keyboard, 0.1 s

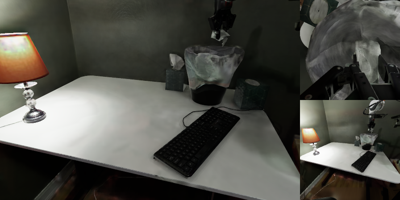R 331 109 905, 10 99 -3, -92 8 -37, 34. Camera 451, 0 43 90, 100 0 0

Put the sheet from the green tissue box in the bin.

> a1 f7 w5 x34
